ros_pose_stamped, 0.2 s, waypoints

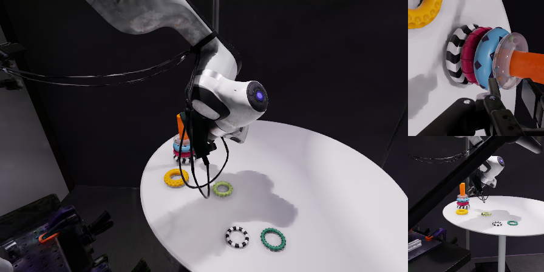R 612 15 138, 13 75 -64, 12 63 77, 29. Camera 180 -472 501, 61 63 -48, 71 -70 -1
pose: {position: {x: 0.6118, y: 0.0145, z: 0.1380}, orientation: {x: 0.083, y: 0.902, z: 0.421, w: 0.035}}
gripper: {position: 0.0289}

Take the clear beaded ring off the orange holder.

pose: {position: {x: 0.6156, y: 0.0208, z: 0.1291}, orientation: {x: 0.085, y: 0.902, z: 0.421, w: 0.038}}
gripper: {position: 0.0286}
